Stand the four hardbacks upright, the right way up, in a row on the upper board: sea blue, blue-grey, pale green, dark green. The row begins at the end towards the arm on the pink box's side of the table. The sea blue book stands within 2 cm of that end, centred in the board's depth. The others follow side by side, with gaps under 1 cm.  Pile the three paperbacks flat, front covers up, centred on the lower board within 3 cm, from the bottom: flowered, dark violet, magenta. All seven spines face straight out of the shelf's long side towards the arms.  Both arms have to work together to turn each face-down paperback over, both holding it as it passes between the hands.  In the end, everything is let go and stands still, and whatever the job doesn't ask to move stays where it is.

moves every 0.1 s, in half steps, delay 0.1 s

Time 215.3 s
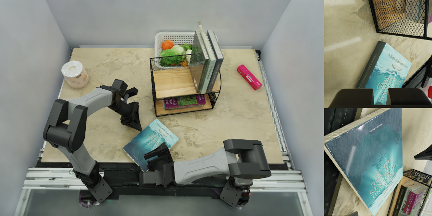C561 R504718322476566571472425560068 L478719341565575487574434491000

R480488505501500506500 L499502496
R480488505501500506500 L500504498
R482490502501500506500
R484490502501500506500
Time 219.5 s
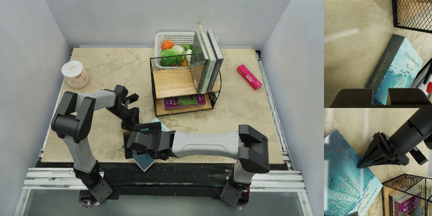C561 R492702338467572562499435576068 L476728339566572479573432496000

R474482515475500509500 L482492545514498502500
R468490518478500505500 L480494545512500502500
R464496521478498503500 L477496543512500502500
R463498525482498502500 L470496548512500502500
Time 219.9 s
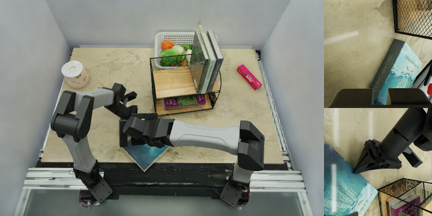C561 R487697343465575556504441581068 L475728342566572481573432495000

R461496527484496502500 L464494553510500503500
R461496527488496500500 L459494560512500502500
R461498527490494497500 L455492562512502502500
R463502527490494497500 L453492560512502502500
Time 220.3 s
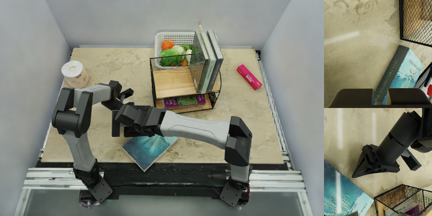C561 R479694350465578552505446584068 L470727347566573481574432497000

R465504529492494497500 L455492560514502502500
R467504526492496499500 L457494556514502502500
R469506524494496499500 L458492554512504502500
R481506512494496499500 L467494542512504502500
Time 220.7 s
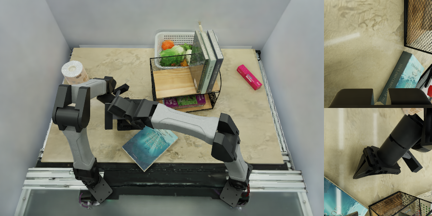C561 R473694355464578551504447584068 L465727353566573482573432496000

R493508505494496499500 L478496533512502502500
R502508498494496497500 L483496524510502503500
R501508496494498499500 L487494522508500503500
R501510496494498499500 L487494522508500503500
